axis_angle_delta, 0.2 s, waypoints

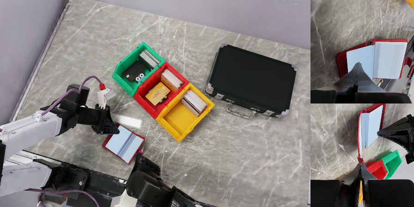R 133 49 92, 20 60 -77, 23 74 63, 3. L 211 162 26, 20 -76 -62, -21 -65 72, 0. Camera 143 -4 766, 26 7 -96, 27 -96 0

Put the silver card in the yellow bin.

right position: 0.3 1.0 0.6; rotation: -0.96 0.30 0.00 14.0; gripper: 0.0
left position: -0.1 0.6 -0.8; rotation: 0.95 0.21 0.23 2.2
